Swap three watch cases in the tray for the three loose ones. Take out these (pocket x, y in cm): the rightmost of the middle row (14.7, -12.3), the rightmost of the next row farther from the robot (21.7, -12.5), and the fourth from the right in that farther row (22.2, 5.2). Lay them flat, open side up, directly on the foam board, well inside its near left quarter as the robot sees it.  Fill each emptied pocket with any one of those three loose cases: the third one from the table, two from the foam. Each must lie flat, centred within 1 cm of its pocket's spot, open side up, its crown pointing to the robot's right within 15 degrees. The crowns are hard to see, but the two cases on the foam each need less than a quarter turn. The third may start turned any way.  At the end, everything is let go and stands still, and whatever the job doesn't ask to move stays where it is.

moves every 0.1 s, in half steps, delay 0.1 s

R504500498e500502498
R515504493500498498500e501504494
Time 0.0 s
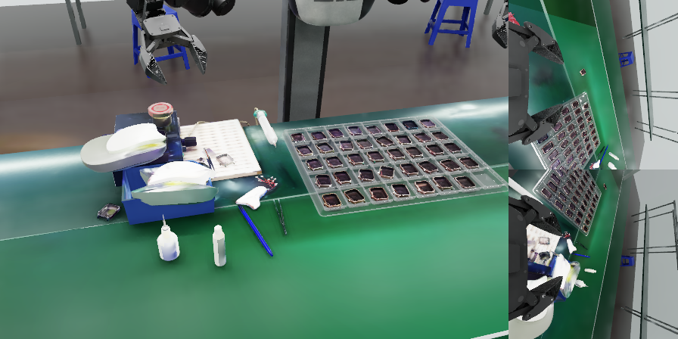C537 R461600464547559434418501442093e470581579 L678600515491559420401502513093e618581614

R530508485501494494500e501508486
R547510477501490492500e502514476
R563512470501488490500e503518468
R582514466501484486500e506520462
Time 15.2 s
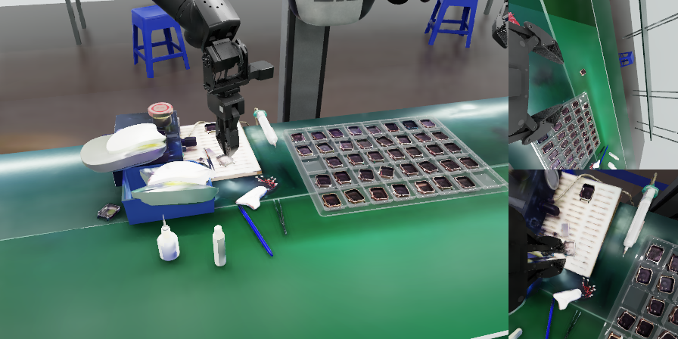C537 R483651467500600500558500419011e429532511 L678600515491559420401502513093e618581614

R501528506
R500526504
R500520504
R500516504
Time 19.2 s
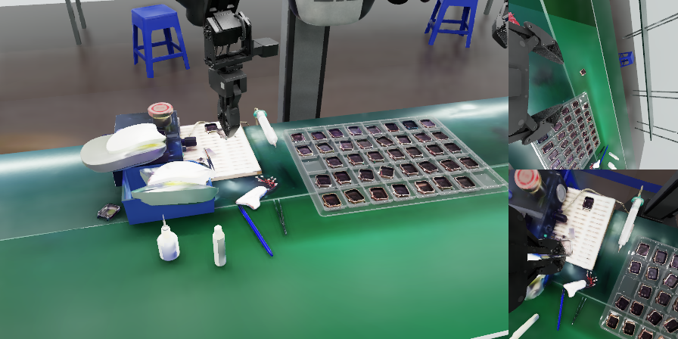C537 R485636465499600499555500417002e428528513 L678600515491559420401502513093e618581614

R570536461496512502498e547552432
R590542465496514500498e562564428
R605544474496518500498e574572429
R616542488498520498498e587578434
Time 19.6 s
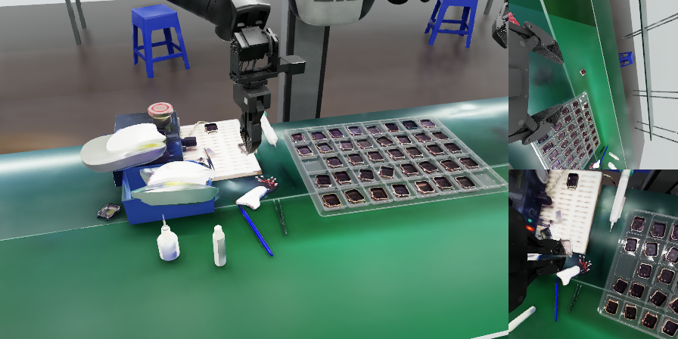C537 R499642456498600496546497411002e438538501 L678600515491559420401502513093e618581614

R622540502500520496498e594578445
R621536514502522496498e597576458
R616532530504522496498e598572470
R605524537506520497498e588562483
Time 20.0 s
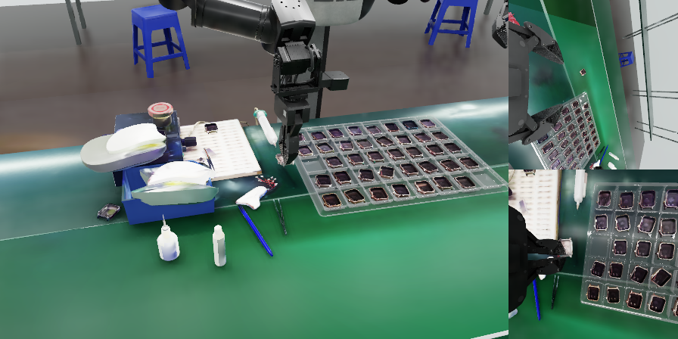C537 R522649457498600496531497405002e456553490 L678600515491559420401502513093e618581614

R587518539506516497498e575550492
R565512535504512496498e557536498
R538508524504508498498e534522499
R515506510e516510502
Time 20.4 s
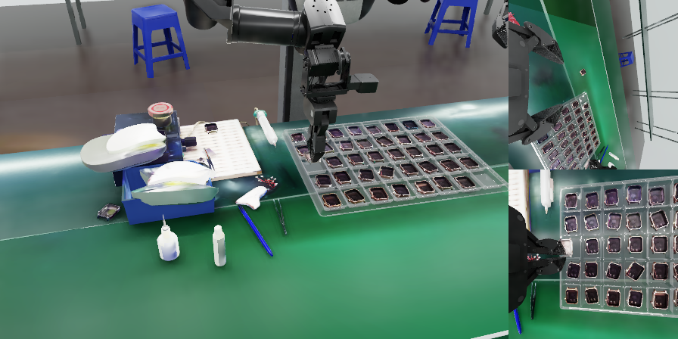C537 R538652463500600500520500402002e469562488 L678600515491559420401502513093e618581614

R502504500
hold
hold
hold
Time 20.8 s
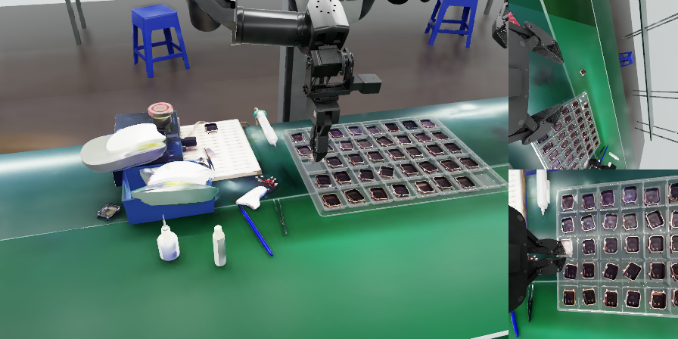C537 R539652464500600500519500402002e471563488 L678600515491559420401502513093e618581614

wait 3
R498512500
R496522500
R496520502
R498518500
R500520498
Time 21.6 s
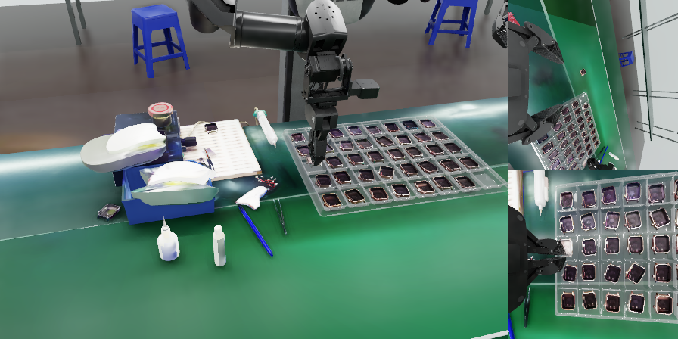C537 R538656464500600501519501402002e471564489 L678600515491559420401502513093e618581614

R498522500
R500516500
R500512498
R500506498498500500514
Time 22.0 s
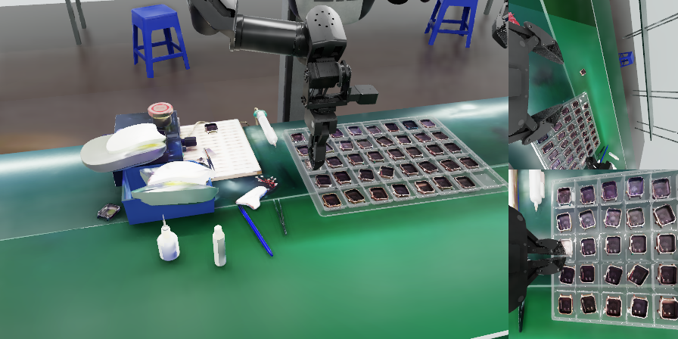C537 R538659464500600501519501402002e472566490 L678600515491559420401502513093e618581614

R500504498498500500507
R500504500498500500505
hold
hold
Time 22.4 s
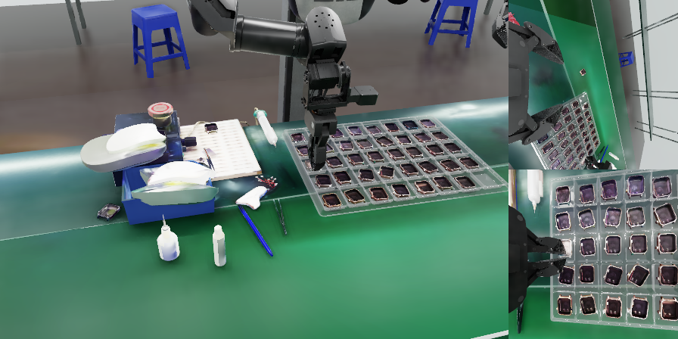C537 R538660464500600500519500402008e472566491 L678600515491559420401502513093e618581614

R498500496
R498488496
R500478496
R500470498
R500468502
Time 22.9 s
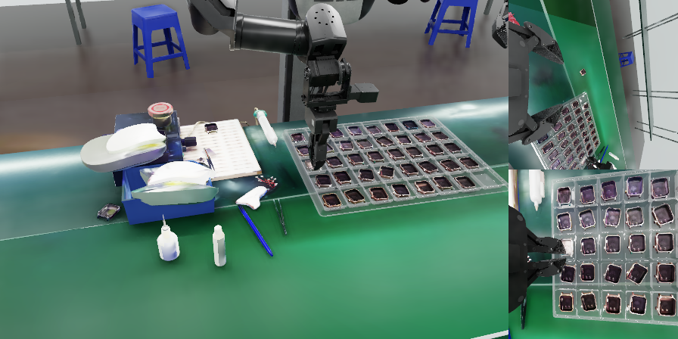C537 R538657464500600500519499402008e471565490 L678600515491559420401502513093e618581614

R498468502
R500478500
R500492500
hold
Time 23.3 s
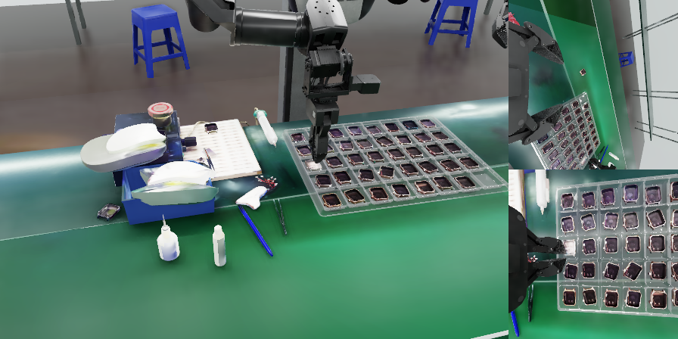C537 R539653464501600499519499402008e471563489 L678600515491559420401502513093e618581614

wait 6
R504498478500506498500e506502499
R515498431501522492500e514508499
R521498394502534484500e520514502
R511500407501532486500e516514504
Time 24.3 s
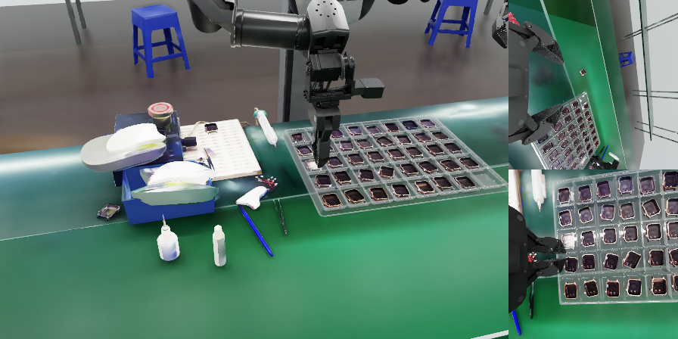C537 R540652456504600500511500401008e472564488 L678600515491559420401502513093e618581614

R500502456501516494500e508508503
R503502494
R504502502
hold
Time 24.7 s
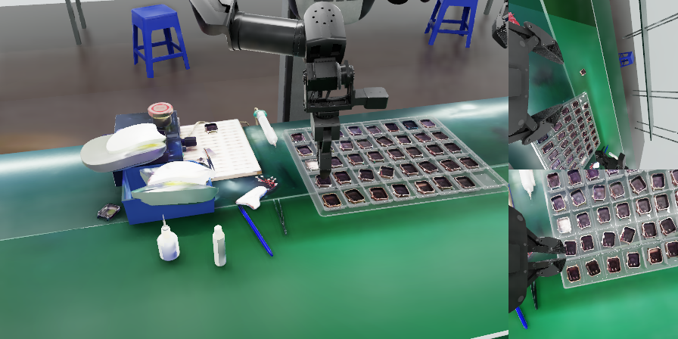C537 R541652447508600500500500400008e474565489 L678600515491559420401502513093e618581614

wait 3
R500514502
R500524502
R500528502
R500516498
R500514498
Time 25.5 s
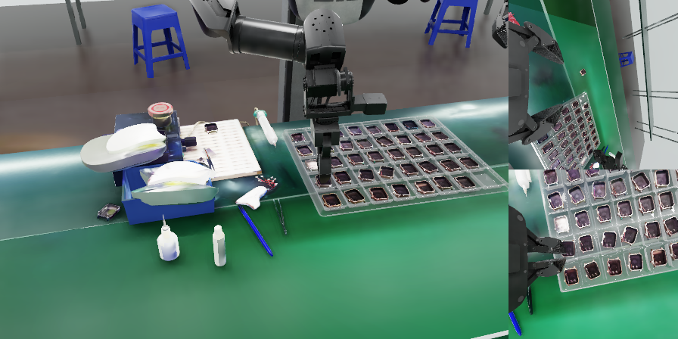C537 R541656448508600501501501400008e475567490 L678600515491559420401502513093e618581614

R500516496
R500514498
R500510498
R500508496
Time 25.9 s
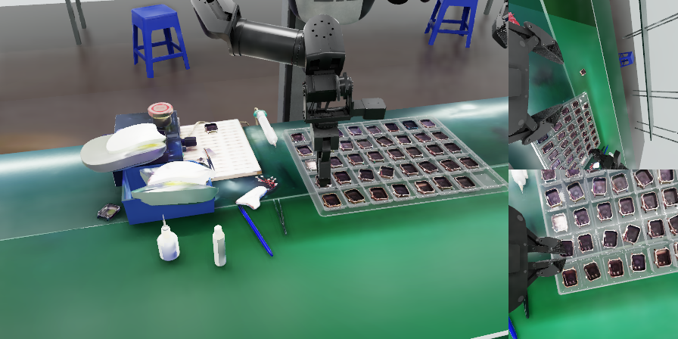C537 R541659448508600501501501400008e476568490 L678600515491559420401502513093e618581614

R500506498498502500492
R500502498498502500492
hold
hold
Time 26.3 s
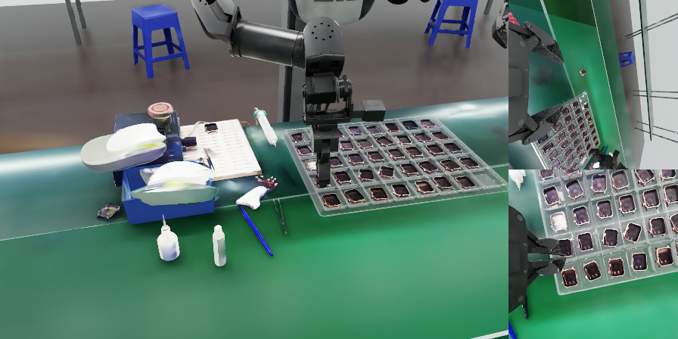C537 R541660447508600500500500400004e476569491 L678600515491559420401502513093e618581614

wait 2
R500488500
R500478500
R500470496
R498468496
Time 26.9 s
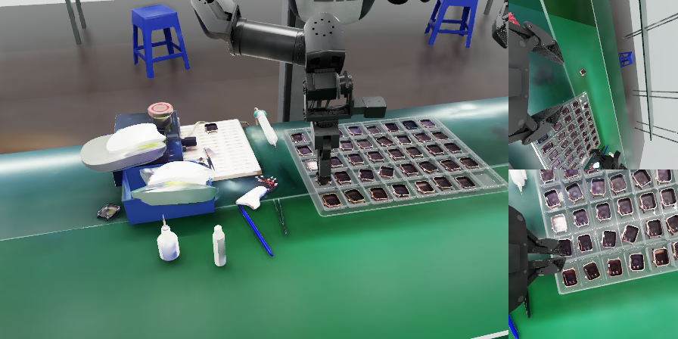C537 R542657448509600500500500400003e475568490 L678600515491559420401502513093e618581614

R498468498
R498478498
R498490498
hold
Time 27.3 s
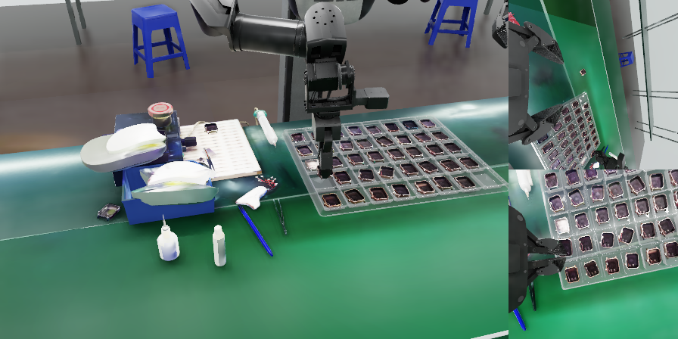C537 R542653447509600500500500400003e474566489 L678600515491559420401502513093e618581614

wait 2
R490498501500496500497e488494499
R467494505496490502497e464482502
R438490518492482503497e433468507
R418486538491476505497e408452515
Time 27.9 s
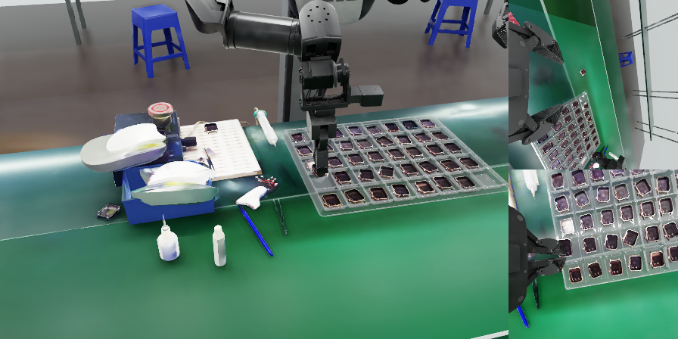C537 R537652448508600498505498400003e469563490 L678600515491559420401502513093e618581614

R405482565495474506497e395440524
R405478589500474502497e392432535
R411476606504476500497e397428546
R427476609506482499497e415434550
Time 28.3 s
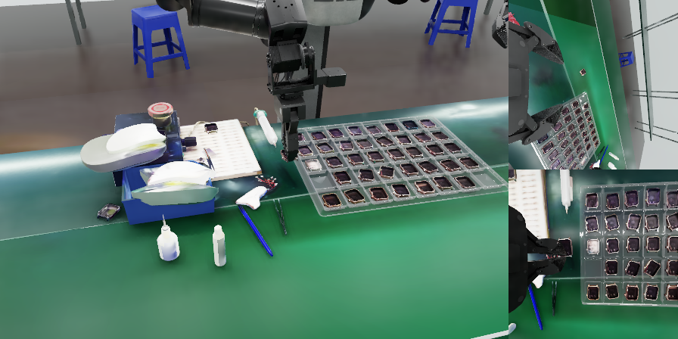C537 R519648462506600497522495403003e450552495 L678600515491559420401502513093e618581614

R450476595506488497497e435446544
R471482563504492496497e461464530
R491492527e485484513
R499498506
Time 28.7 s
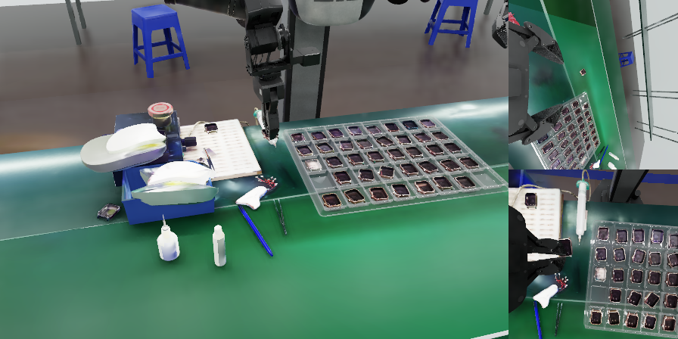C537 R510644478508600501530498405003e438542502 L678600515491559420401502513093e618581614

hold
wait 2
R487504505e493494505
R454514517498498504497e478478522
R409524541499498508497e459460546
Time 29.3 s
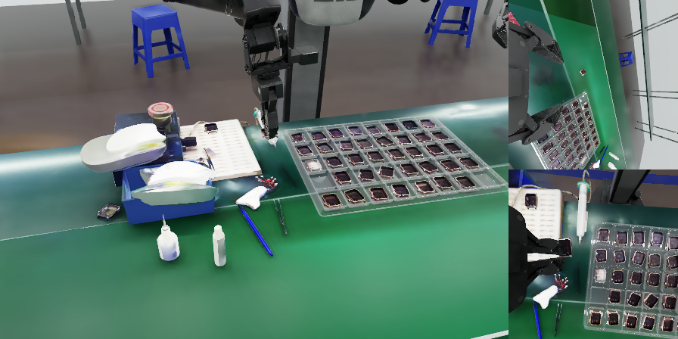C537 R508645479508600500530498405003e436540505 L678600515491559420401502513093e618581614

R384528571501500508497e447444571
R380524594503504506497e443436589
R396516614504506500497e450434599
R422508619506508497497e462438599
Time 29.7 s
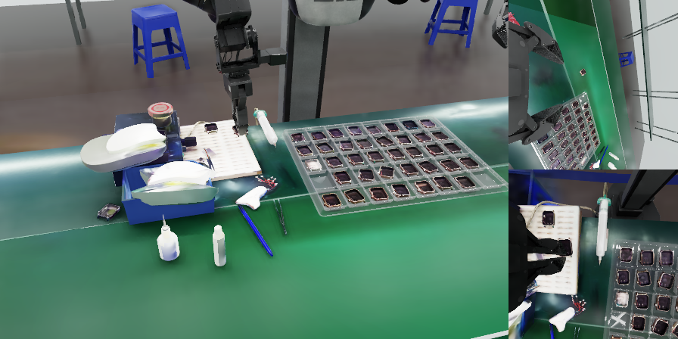C537 R488649492505600499530498405003e426530518 L678600515491559420401502513093e618581614

R447502603507510495497e475452584
R478498562503508494497e486474559
R492498523e495492526
hold
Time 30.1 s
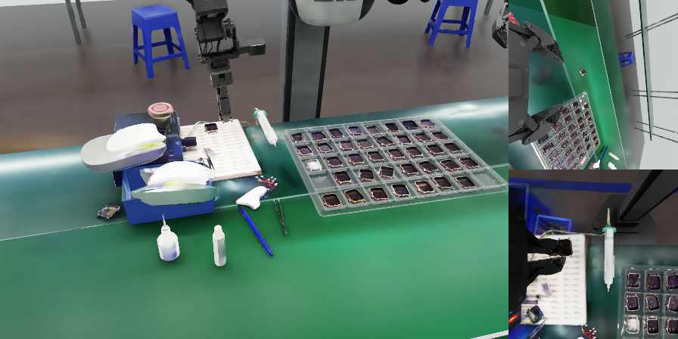C537 R479650509508600502525500403003e421522532 L678600515491559420401502513093e618581614

hold
hold
hold
R502512500
R504524500
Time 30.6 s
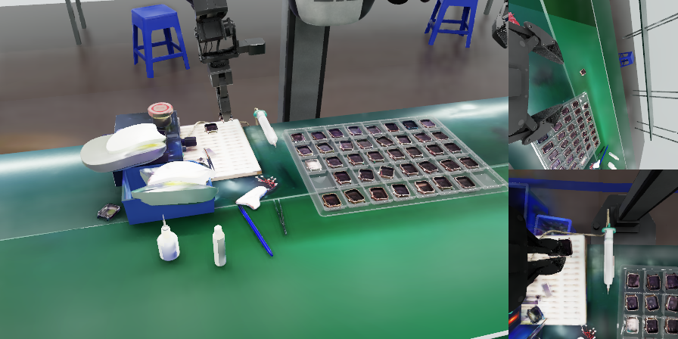C537 R479650509509600502525500403003e421522532 L678600515491559420401502513093e618581614

R502528502
R500516502
R498516502
R498518502
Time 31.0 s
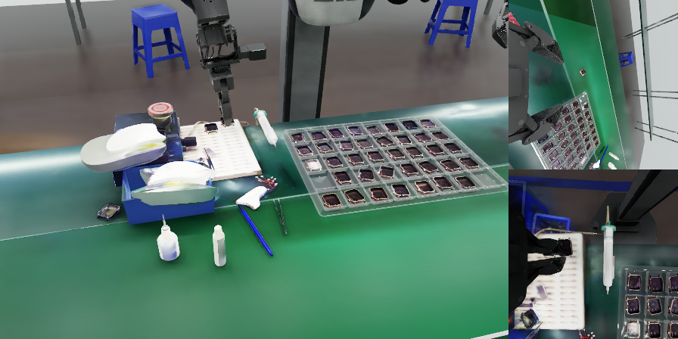C537 R480654509509600502525499403003e422524529 L678600515491559420401502513093e618581614

R496514502
R498512504
R498512504
R498508504502500500514
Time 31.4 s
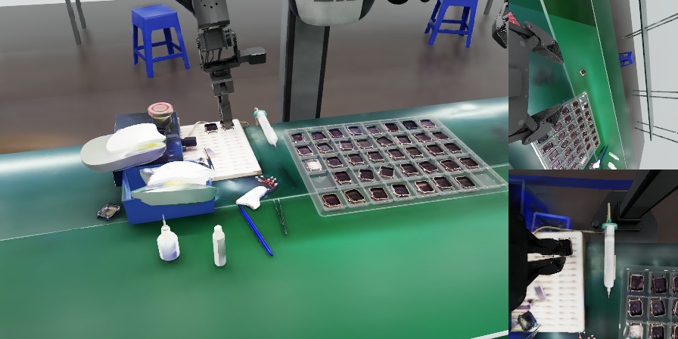C537 R479656509509600501525499403003e423526527 L678600515491559420401502513093e618581614

R498504504502500500509
R500502504502500500507
hold
hold
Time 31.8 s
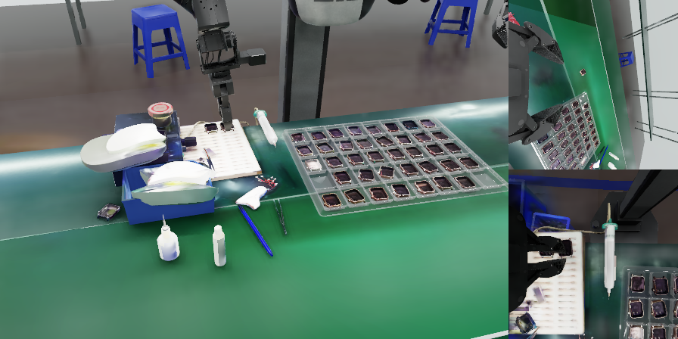C537 R479657510509600502525500403011e423526527 L678600515491559420401502513093e618581614

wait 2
R500490500
R500478500
R500470498
R500468496
R501468494
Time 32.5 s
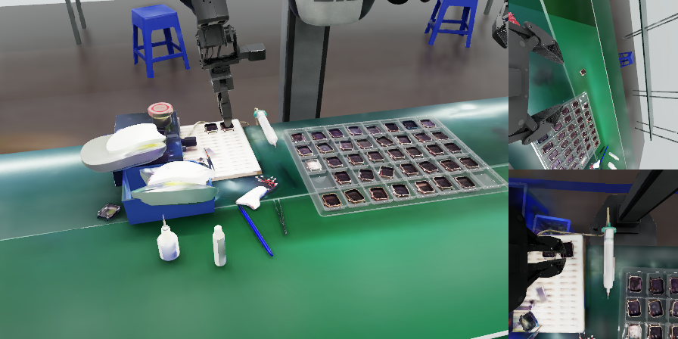C537 R479653510509600503525501403011e422524530 L678600515491559420401502513093e618581614

R501478494
R503490494
R502498496
R502498496
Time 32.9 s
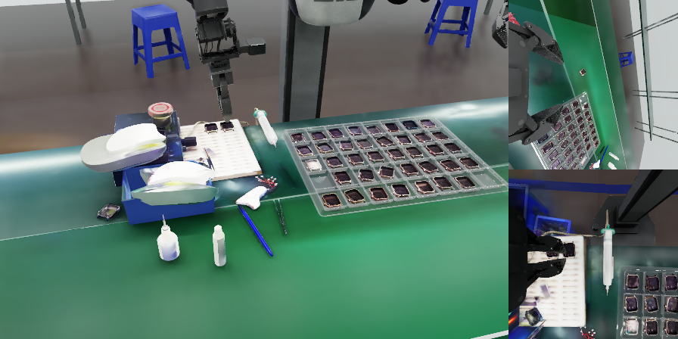C537 R479650510509600503525501403011e421522532 L678600515491559420401502513093e618581614

R500498496
R500498496
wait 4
R497500492e500500498
R487494467500498502500e500498496
R468486436499496506500e500494496
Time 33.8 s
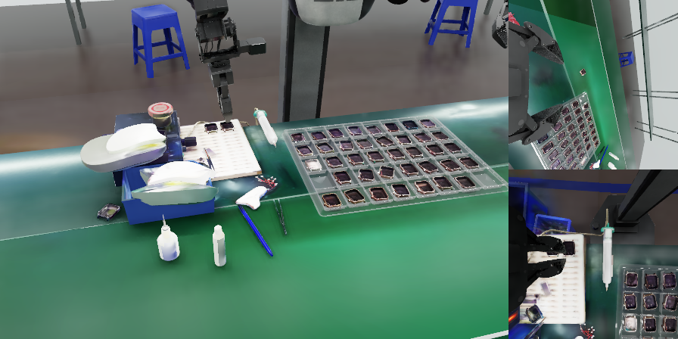C537 R479649508509600503526500403011e421521532 L678600515491559420401502513093e618581614

R454474403497494510500e500490496
R438458379497494512500e500488496
R427436364497494514500e500484498
R418416359494494516500e500480500
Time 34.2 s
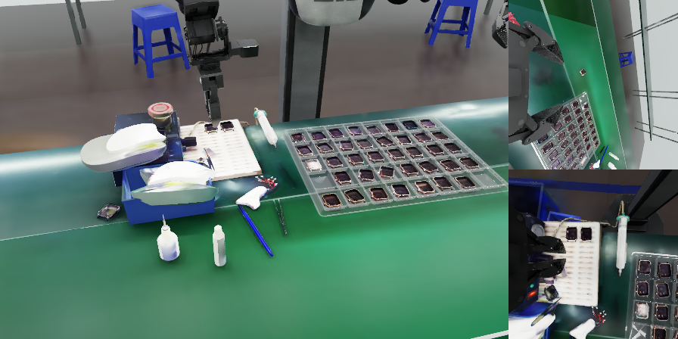C537 R470643491502600504530504405011e421519532 L678600515491559420401502513093e618581614

R417400369494496516500e500478500
R417394387496498516500e500478502
R424400412497498514500e500482502
R440416436497500512500e500486502
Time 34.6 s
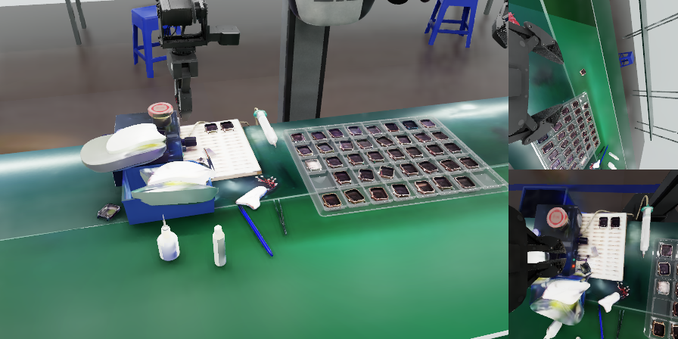C537 R454623468492600503534506406011e422516532 L678600515491559420401502513093e618581614

R462446462497502508500e500492502
R486478482e500496500
R496496496
hold
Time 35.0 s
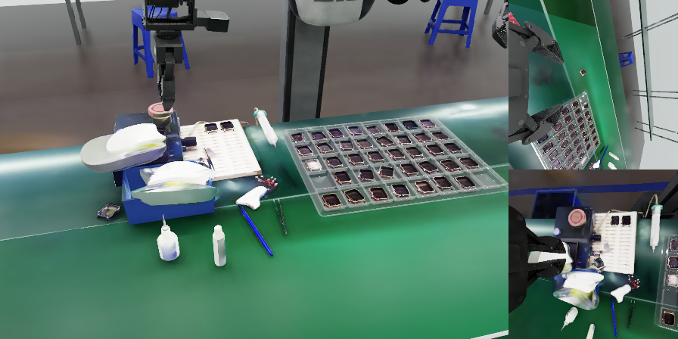C537 R448614461487599502533506406011e422514532 L678600515491559420401502513093e618581614

hold
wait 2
R496502496e500502496
R488500477498500502500e501506488
R479500452493500505500e504512478
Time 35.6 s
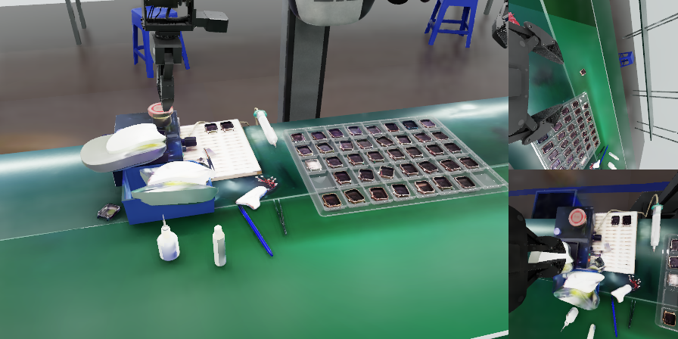C537 R447614460487599502533506406011e422514531 L678600515491559420401502513093e618581614

R469500429489502507500e505518466
R463500412489504509500e510524457
R456498395487504509500e513530449
R455500387485506509500e518534444
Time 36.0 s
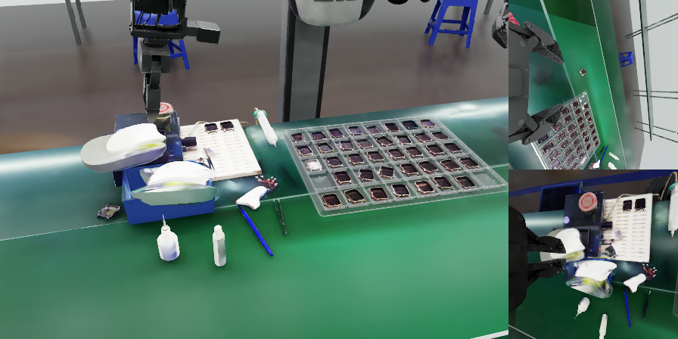C537 R440614445482598495532501405011e423518524 L678600515491559420401502513093e618581614

R452500383485508511500e522538440
R453504385485508511500e529544437
R453508393487512509500e532548439
R451520409491514507500e538552442
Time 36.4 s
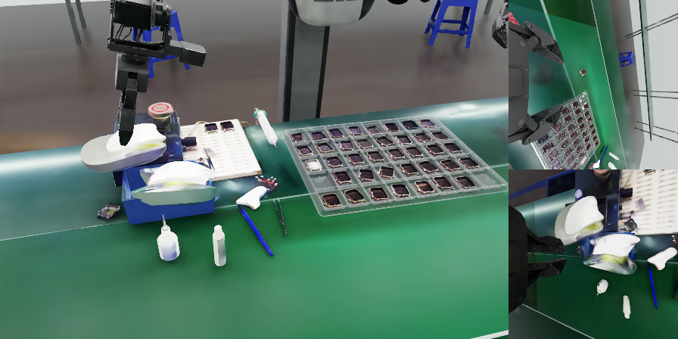C537 R431614422474596486527494404011e428526512 L678600515491559420401502513093e618581614

R456530423493516505500e542552442
R458538439496518504500e546552446
R462548458500518502500e549552453
R468558479504518502500e551550457
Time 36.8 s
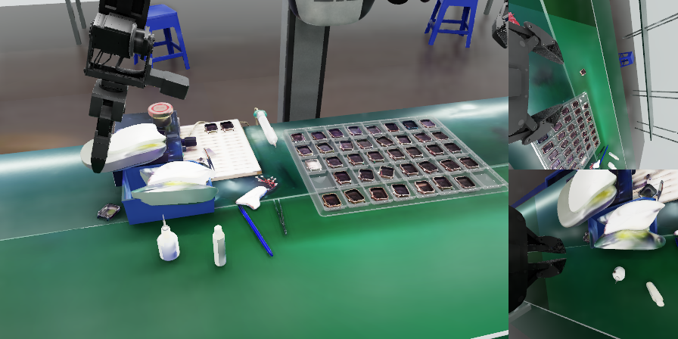C537 R422620407469594486517491402011e437536501 L678600515491559420401502513093e618581614

R474564497508518501500e550548463
R481568510510516501500e547544469
R486566521510516501500e543538476
R491562527510512499500e538532482
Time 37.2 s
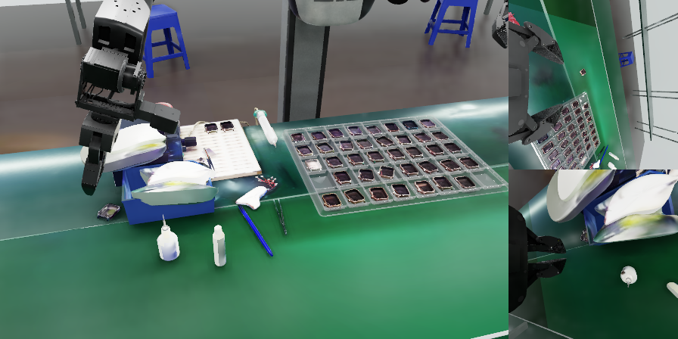C537 R417633407466594494506496400011e446545494 L678600515491559420401502513093e618581614

R495554530508510499500e529526487
R495542526506508499500e523520492
R498526516504504500500e517512494
R499510506e509504495
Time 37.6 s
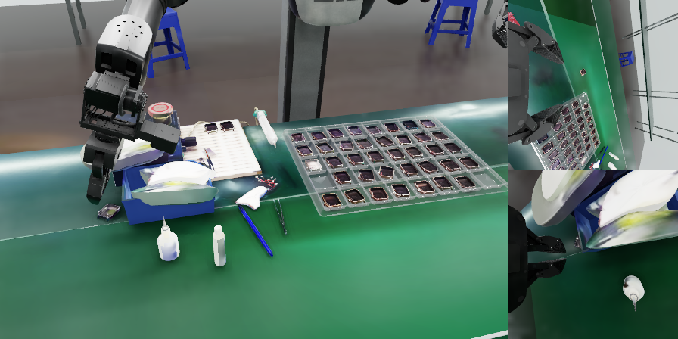C537 R416642412467594502500501400011e452550492 L678600515491559420401502513093e618581614

hold
hold
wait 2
R498510502
R496522504
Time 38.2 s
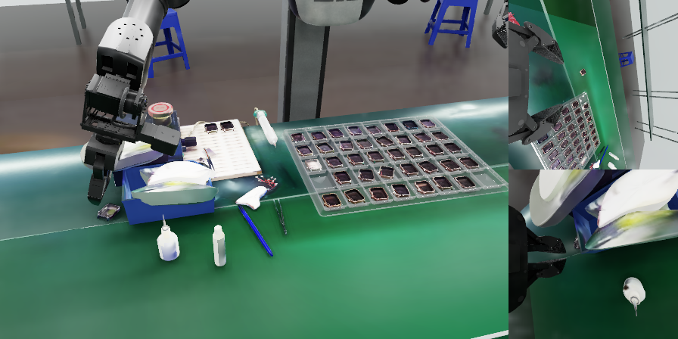C537 R415643412467594502499502400011e452551491 L678600515491559420401502513093e618581614

R495528508
R495526510500502500500
R493522507
R495520508
